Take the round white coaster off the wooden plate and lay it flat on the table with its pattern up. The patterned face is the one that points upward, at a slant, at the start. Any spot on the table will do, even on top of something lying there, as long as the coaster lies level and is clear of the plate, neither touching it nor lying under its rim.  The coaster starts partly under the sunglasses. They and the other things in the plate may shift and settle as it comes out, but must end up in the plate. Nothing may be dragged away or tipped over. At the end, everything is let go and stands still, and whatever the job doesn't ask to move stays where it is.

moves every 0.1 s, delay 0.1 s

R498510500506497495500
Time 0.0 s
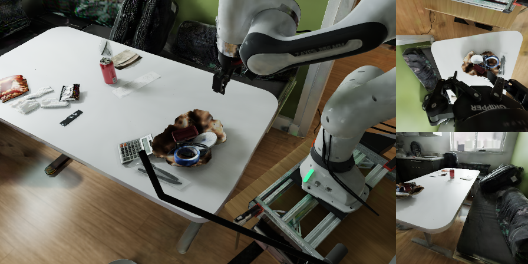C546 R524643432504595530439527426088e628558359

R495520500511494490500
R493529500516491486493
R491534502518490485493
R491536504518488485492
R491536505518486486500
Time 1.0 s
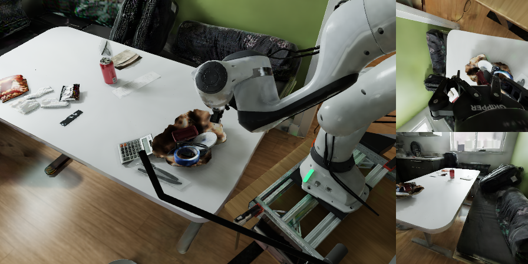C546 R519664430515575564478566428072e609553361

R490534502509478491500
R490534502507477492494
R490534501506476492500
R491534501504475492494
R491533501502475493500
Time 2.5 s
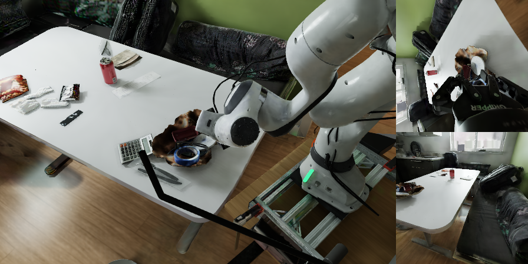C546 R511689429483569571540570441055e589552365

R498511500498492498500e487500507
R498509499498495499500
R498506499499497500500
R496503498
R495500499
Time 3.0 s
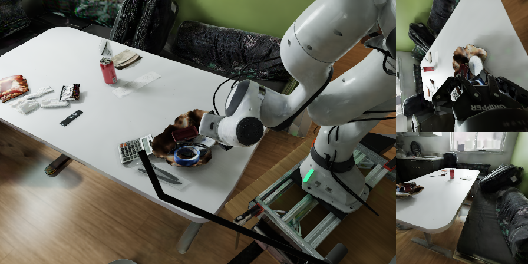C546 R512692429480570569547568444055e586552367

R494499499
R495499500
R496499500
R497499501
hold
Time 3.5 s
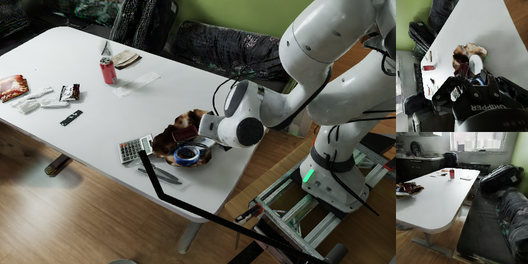C546 R511693429479570568546569444055e585552367

hold
hold
hold
hold
R507512498504498503477
R514524495508495506477
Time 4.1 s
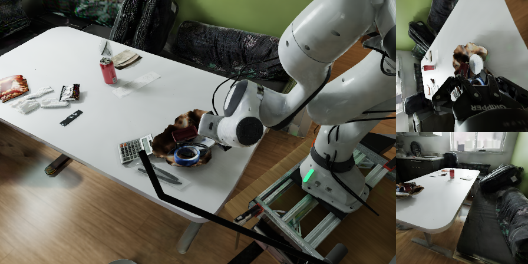C546 R510693429478570568546569444054e584553366

R517527495509495506480
R518530498512495508490
R516531501514494510500
R510522504512495509500
R504519507514494510500
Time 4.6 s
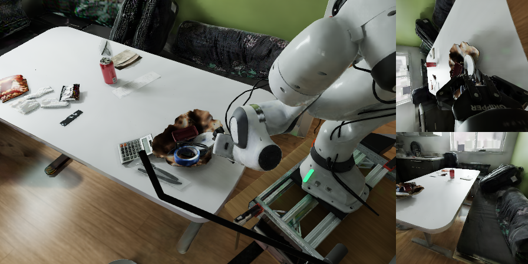C546 R517705426468561572544577454032e576560357

R498517510516493512500
R492512507513493510500
R487511508513492511500
R482508510513492512500
R480505508512492511500
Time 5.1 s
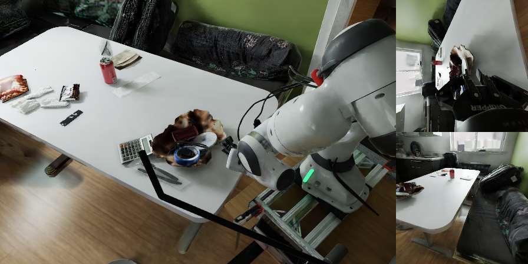C546 R522712428459547578540586469032e571576339

R479503508508494508500
R478501507505496507500
R477498506503497506500e496518490
R478497504501498505500
R479497502501498504500
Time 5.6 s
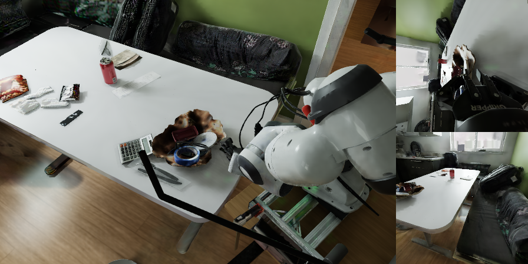C546 R520715433453538580537590478032e568588330

R480498502500498504500
R482498500500499503500
R484498498500499503500
R485498496499499503500
R486497494499498503500
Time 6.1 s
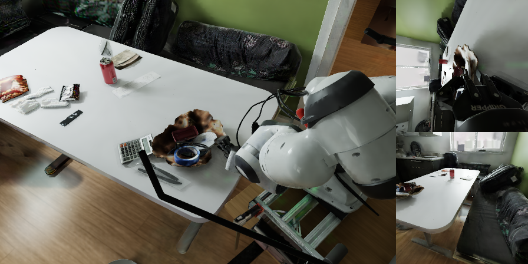C546 R518716435453537580537591479032e566591330

R486497493499498503500
R487497493499498503500
R488496495500499503500
R491496497
R495495499
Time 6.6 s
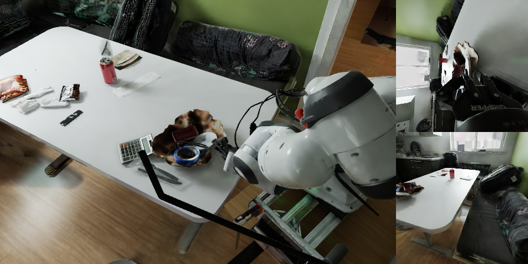C546 R516716434452538579536591479032e566591330

R497495501
R499495501
R500497501
R501498500
R502498499
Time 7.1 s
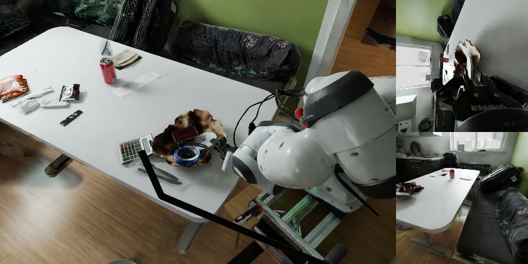C546 R514715434451536579534592479032e566591330

R502499499
R502499499
R502499499
R502499500
R502499500
hold
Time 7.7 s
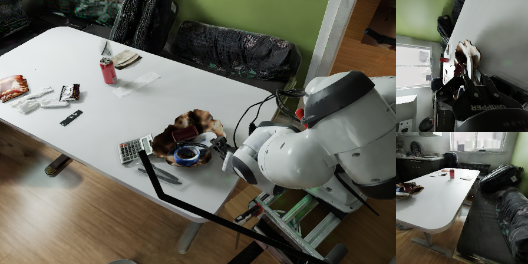C546 R514715434451536579534592479032e566591330

hold
hold
hold
hold
R499500501500500500484
R498501502500500500484
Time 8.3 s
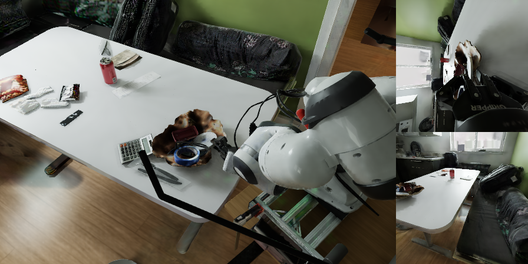C546 R515715434451536579534592479030e566591330

R498501502500500500488
R498501502
R499501502
R499501502
R499501502500500500483
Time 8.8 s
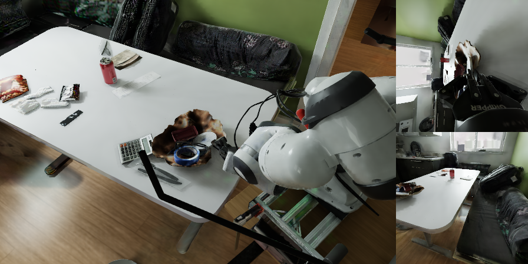C546 R515715434451536579534592480016e566591330

R499501502500500500483
R499501502500500500486
R499502502500500500492
R498502501500500500492
R498502501500500500492
R498502500
R498502500
R498502500
R499502500
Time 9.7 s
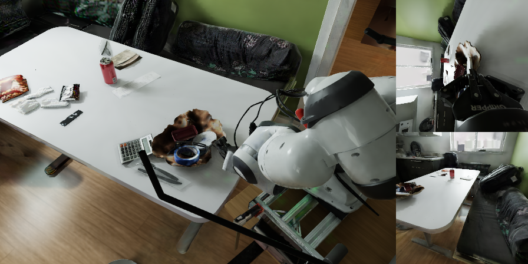C546 R515715435451535580533592480007e566591330

R499502499
R499502499
R500502498
R500502498
R500501498
R500501498
R500501498
R500501498
hold
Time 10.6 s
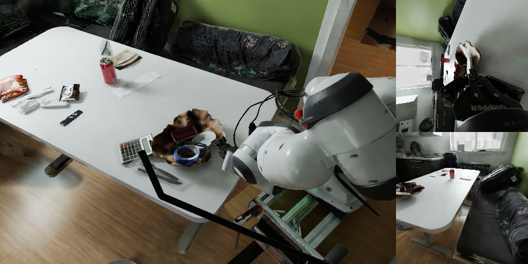C546 R514715435451535580534592480008e566592330

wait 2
R503498500
R505496502
R510493503
R514491504
R519487503499502500492
R524484502499504500492
R528479500499506500492
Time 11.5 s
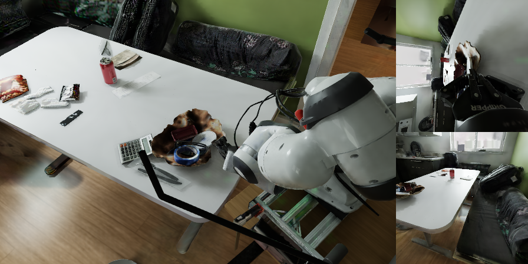C546 R515715435451536579534592480007e566591330

R531475497499508501492
R529470491499512500492e534455516
R528467487500514499492
R524465484499516499492
R522465484498517498492
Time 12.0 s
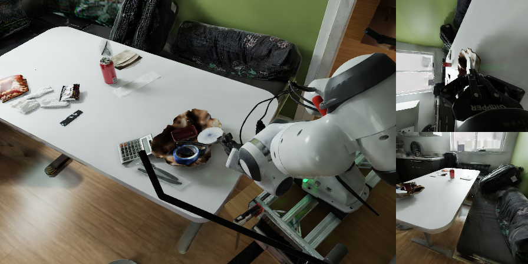C546 R520707433458534584530593478007e573583332

R521474491499514497492
R522483497498510496492
R522492502499507496492
R520494505500505497492
R518495506501504497492
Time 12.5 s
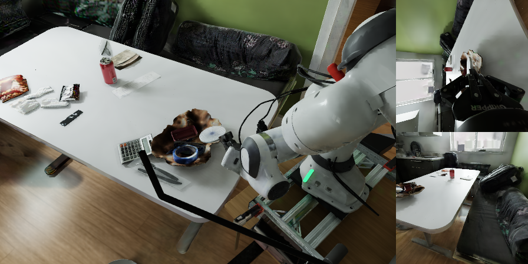C546 R521701428466536587527592472007e579570340

R516494506501503498492
R512495504501502498492
R508496501
R504498499
hold
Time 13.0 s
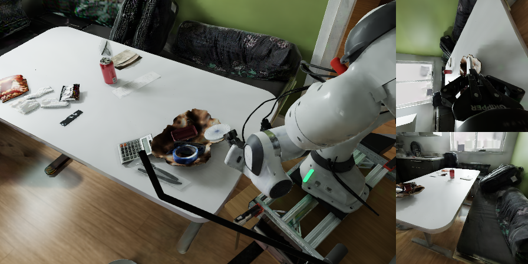C546 R525700430470536588529592473007e580568342

hold
R498500501
R498500501
R498500501
R498500501
R498500501
R498500501
R498500501
R498500501
R498500501
R498500501
R498500500
R498501500
hold
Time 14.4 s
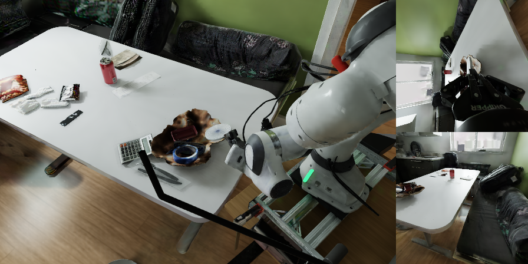C546 R526699429470536588529592473007e580567343

hold
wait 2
R501502499
R501502499
R509500510498508502492
R517499521497515504492
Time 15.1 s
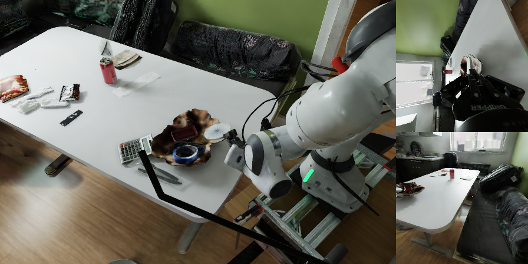C546 R525699430470535589529592473007e580568343

R524498531496521505492
R528498536495525506492
R530499537494526506492
R532501537494527506492
R533503537493526506492
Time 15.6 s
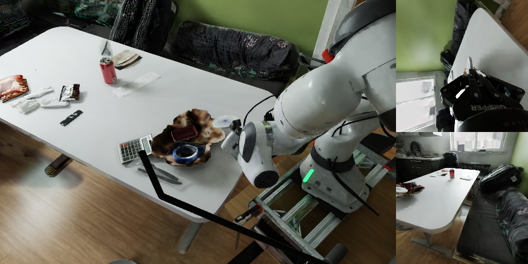C546 R533698442490536593515593466007e574568346

R533505536493526505492
R524505525494519504492
R522509525495518504492
R522513526495517504492
R520514525496516504492
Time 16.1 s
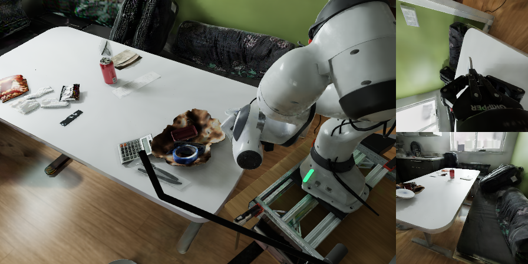C546 R543699454512541591498591459007e565568353

R519522525497514503493
R517530524498513503492
R516535522499511503492
R511526517501507503492
R506525512501504502492
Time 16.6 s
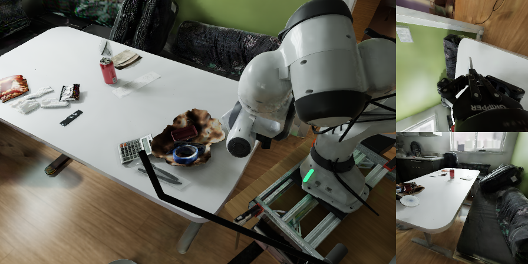C546 R551708463526546585488589455007e552575356

R502524507502502502492
R500525504
R500523504501502502492
R500520504
R499516503
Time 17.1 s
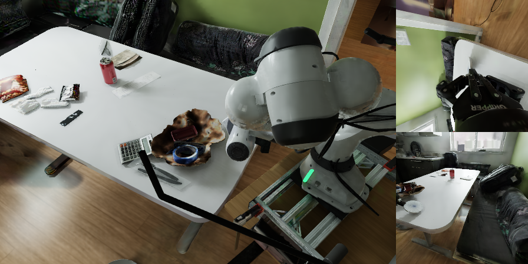C546 R553716465528546584487589456007e543587355

R498514502
R497514499
R497515497499502502492
R498517496498502502492
R498516495498502503492
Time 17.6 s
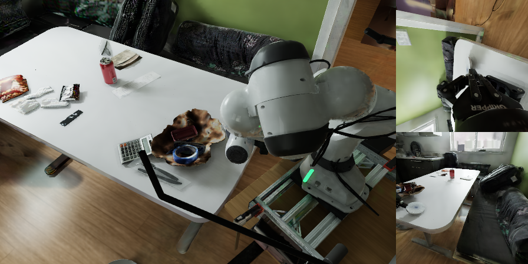C546 R553719467529543585488590458008e540592354

R498513495498502503492
R497511495498501503492
R497510495497501503492
R497509494497501503492
R497509494497501502492
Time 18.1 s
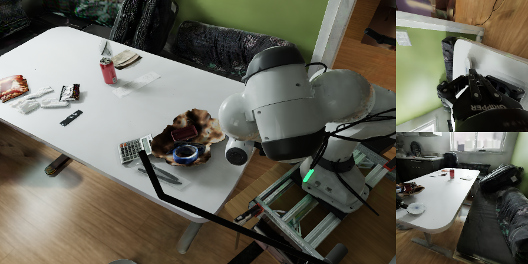C546 R553721467529543586487590459008e539595353

R497508494497501502492
R497507495
R498505496
R499502497
hold
